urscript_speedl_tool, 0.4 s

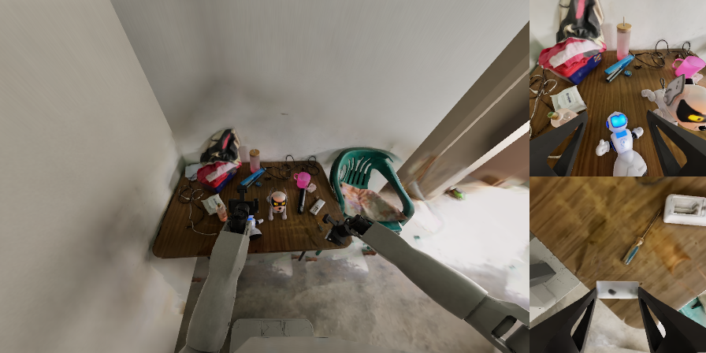R 360 814 347, -23 95 21, 63 -2 77, 62. L -92 645 446, -1 53 85, 100 0 1, 88. Base. Camera 865, 1 73 69, 100 -1 0

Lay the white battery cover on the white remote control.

speedl(in_tool([-0.006, -0.011, 0.004, -0.02, -0.01, 0.13]), a=5) # right
rq_move(96) # right
speedl(in_tool([0.000, 0.000, 0.000, 0.00, 0.00, 0.00]), a=5) # left
rq_move(0) # left
set_base([0.001, 0.000, 0.000])
